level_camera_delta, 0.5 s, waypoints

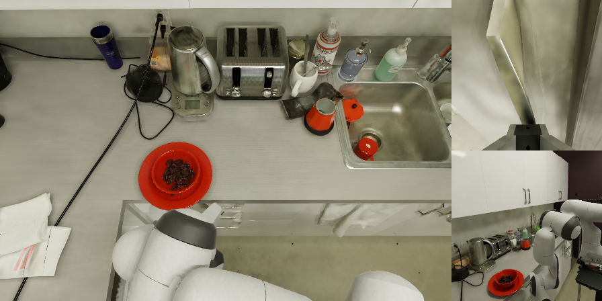R -23 1034 273, 59 31 75, 19 -95 24, 0. Camera 1141, -1 89 45, 100 1 0

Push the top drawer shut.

R499501513500499500500
